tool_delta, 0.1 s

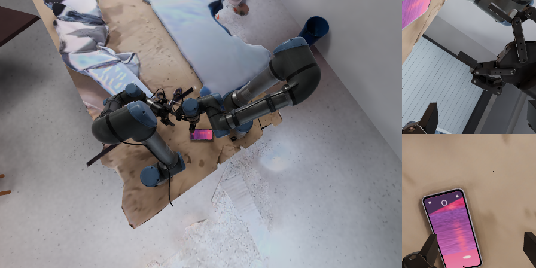R -36 1042 227, 4 100 -5, 23 4 97, 88. L -156 998 233, 84 -6 -53, 27 -81 52, 88. Camera 1163, 0 99 15, 100 0 0

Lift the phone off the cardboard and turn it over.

R456464546496489484500 L500500500500500500500
